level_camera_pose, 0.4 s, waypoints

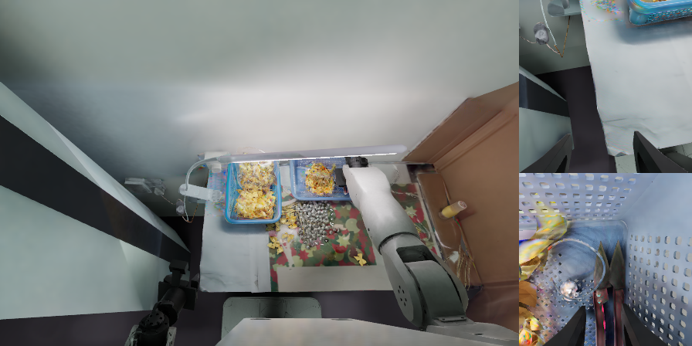R 348 958 448, 11 96 24, 99 -11 0, 28. L -214 827 71, 11 77 63, 99 0 -17, 49. Base. Head 0 63. Camera 979, 0 89 45, 100 0 0
R587739362511596524599489500028 L447707268511577563599500483049 B500500500 E500500

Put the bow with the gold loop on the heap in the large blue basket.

R585732365508594533600491502027 L447707268511577563599500483050
